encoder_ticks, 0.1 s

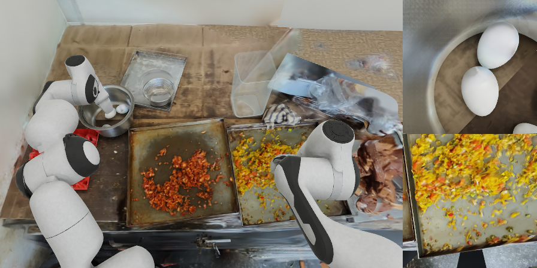R joints 0 -40 0 -158 1 119 45, 330 -267 319, 1 1 -100, 0 -100 -1, 78. L joints 34 54 -22 -73 21 124 97, 712 511 114, 2 1 -100, -68 -73 -2, 60. Camera 2 20 1164, 48 3 -88, 4 -100 -1
2047,1597,2048,251,2059,3402,2557,78,2431,2661,1800,1216,2292,3462,3147,60

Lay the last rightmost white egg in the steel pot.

2047,1597,2048,251,2059,3402,2557,78,2479,2535,1765,1136,2264,3398,3162,60
